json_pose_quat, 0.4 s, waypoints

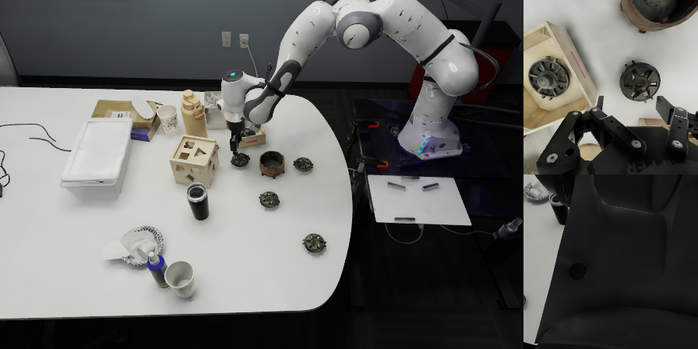R 676 -45 76, 1 0 -100, 9 100 0, 76. Camera 533 977 1140, 3 -64 -77, -100 -4 0
{"arm": {"position": [0.676, -0.045, 0.076], "rotation": [0.004, 0.047, 0.999, 0.001], "gripper": 0.076}}

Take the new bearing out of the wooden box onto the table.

{"arm": {"position": [0.648, -0.163, 0.103], "rotation": [0.000, 0.163, 0.987, 0.000], "gripper": 0.046}}
